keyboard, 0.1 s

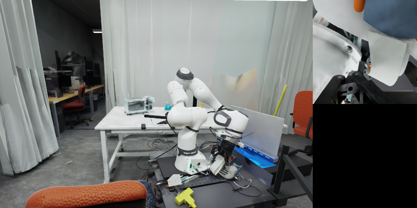R 374 567 811, -34 94 -4, 61 19 -77, 67. Camera 665, 0 22 97, 100 0 0

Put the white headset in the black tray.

> x41
